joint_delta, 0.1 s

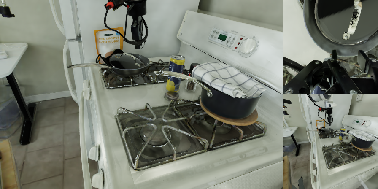R joints 0 20 20 -91 -11 115 70, 655 191 165, 10 -3 -99, 72 69 5, 41. Camera 229 -367 366, 54 65 -54, 79 -61 5

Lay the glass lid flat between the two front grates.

R496522510536540462497499
